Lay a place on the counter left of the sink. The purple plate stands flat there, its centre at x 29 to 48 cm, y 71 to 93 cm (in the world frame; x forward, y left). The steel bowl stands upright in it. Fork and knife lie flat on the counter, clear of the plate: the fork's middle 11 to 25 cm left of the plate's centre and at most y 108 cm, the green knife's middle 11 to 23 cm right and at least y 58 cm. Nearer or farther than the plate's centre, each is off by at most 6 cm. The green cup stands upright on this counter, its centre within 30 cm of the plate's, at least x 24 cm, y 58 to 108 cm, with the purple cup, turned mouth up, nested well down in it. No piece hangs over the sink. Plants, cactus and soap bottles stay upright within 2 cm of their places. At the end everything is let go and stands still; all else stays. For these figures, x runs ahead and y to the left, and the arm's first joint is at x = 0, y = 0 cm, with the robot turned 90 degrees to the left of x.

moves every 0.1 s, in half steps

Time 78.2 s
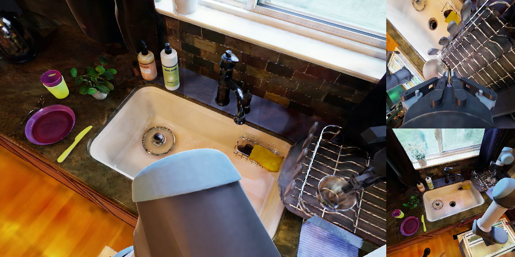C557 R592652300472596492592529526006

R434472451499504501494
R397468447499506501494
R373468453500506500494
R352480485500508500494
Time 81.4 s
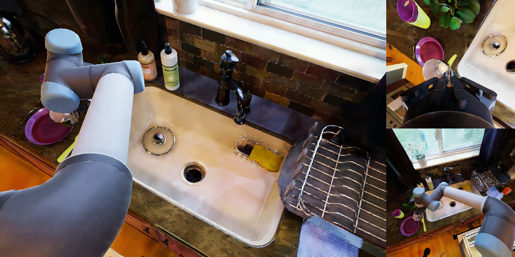C557 R396665373471596501596529497006

R357550549500506500494
R365554548499506501494
R372558544499506499494
R415568529
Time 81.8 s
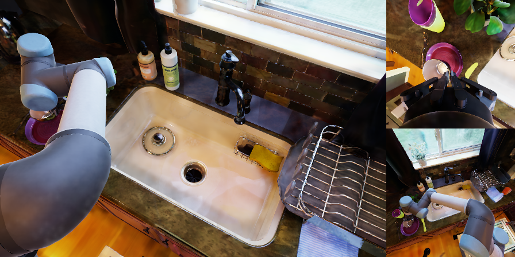C557 R372674381471596502595529494006

R453576514
R489572503
R493564499
R498548496
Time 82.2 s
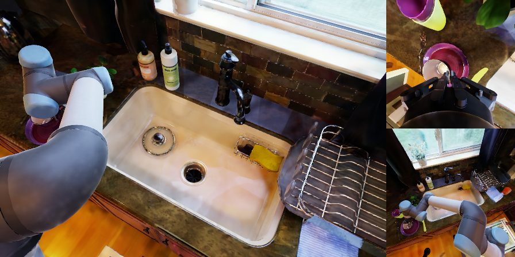C557 R369684383471596502596529494006

R498540496
R500526497
R500518497
R500512494
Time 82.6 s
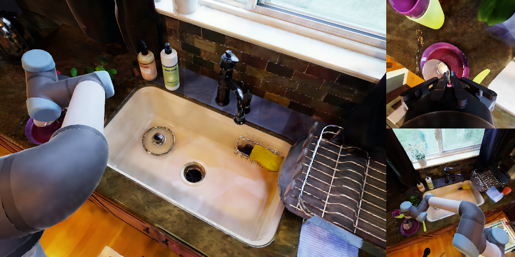C557 R369687383471596502596529494006

R500512494
R501510496
R500508497
R500506497
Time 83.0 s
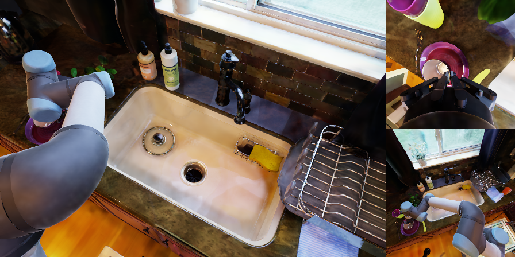C557 R369688382471596502596529493006

R500506497
R499504499
hold
R500500500500500500540
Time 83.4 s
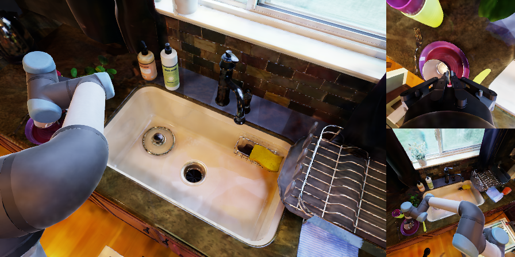C557 R369688382471596501596529493006

R500498500501500501540
R500498500501500501540
R500498500500500500540
R504484501500500500540
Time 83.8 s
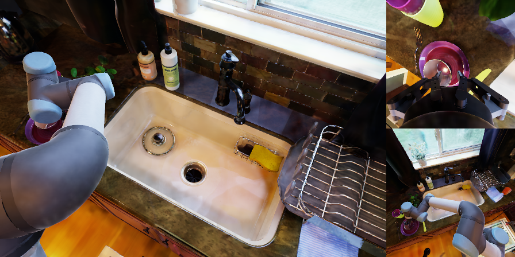C557 R369688382471596501596529493049

R509472502500500500540
R520444499501500501530
R528422496500500500517
R554400482501500501505
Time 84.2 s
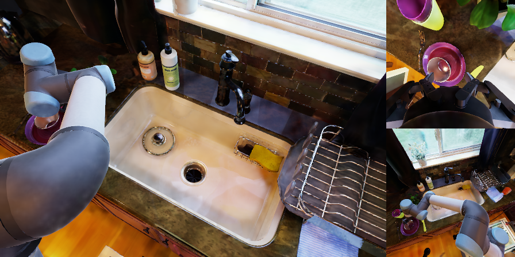C557 R373679381471596501596529493085

R573398469
R595398457
R599404452
R588420456
